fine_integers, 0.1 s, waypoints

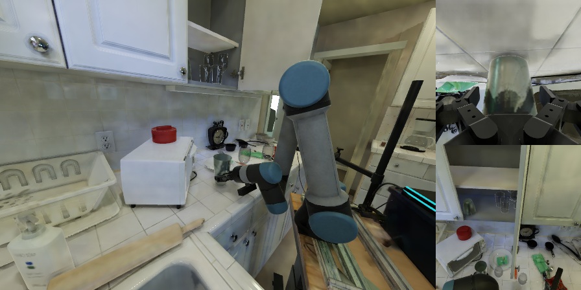R 428 -13 53, 75 -46 -47, 52 85 0, 85. Camera 252 633 429, 30 -90 -31, -94 -33 6
42765,-1302,5334,5666,19977,-3394,8479

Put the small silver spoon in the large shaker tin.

38840,1154,8371,5599,19980,-3382,4463
